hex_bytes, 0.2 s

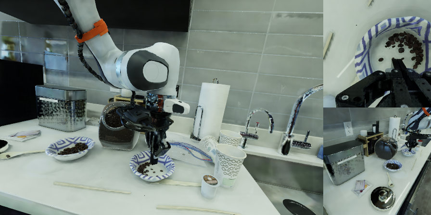R 3 248 379, 0 100 -1, -50 1 87, 4. Camera 301, 2 18 98, 99 -11 0

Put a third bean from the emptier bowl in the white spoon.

9308D37BB800800800FFF
